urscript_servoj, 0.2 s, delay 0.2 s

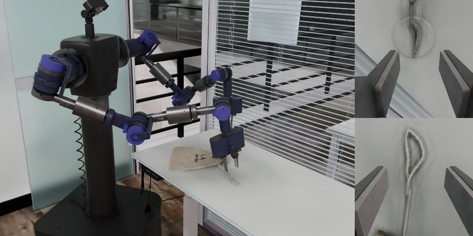R joints 158 -96 -79 -33 -4 90 59, 679 -88 83, 14 15 -98, -67 -71 -21, 46. L joints 45 76 -70 -83 -28 118 37, 554 375 88, 4 0 -100, -96 -29 -4, 34. Camera 977 -1620 878, -32 88 -34, 94 34 0
servoj([2.7648, -1.6768, -1.3873, -0.5795, -0.0702, 1.5730, 1.0344]) # right
rq_move(124) # right
servoj([0.7932, 1.3189, -1.2229, -1.4465, -0.4890, 2.0562, 0.6510]) # left
rq_move(160) # left

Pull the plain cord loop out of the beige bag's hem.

servoj([2.7533, -1.6806, -1.3889, -0.6453, -0.0677, 1.6270, 1.0289]) # right
rq_move(123) # right
servoj([0.7824, 1.3173, -1.2329, -1.4744, -0.4971, 2.0881, 0.6411]) # left
rq_move(159) # left
